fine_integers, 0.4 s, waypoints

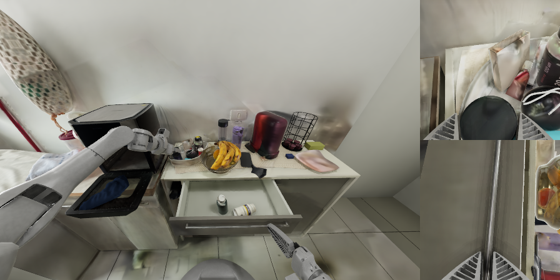R 312 -239 -34, 91 33 -26, 25 8 97, 9. L 700 272 118, 70 -12 -71, -17 -99 -1, 64. Base. Camera 57 26 605, 85 1 -53, 0 -100 -2
31203,-23925,-3441,11848,16836,12935,905,70026,27250,11844,28362,-2467,11783,6371,0,0,0

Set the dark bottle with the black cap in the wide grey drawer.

31218,-23935,-3441,11855,16832,12929,0,70004,27221,12757,28314,-2403,11771,2237,-12,-4,-2
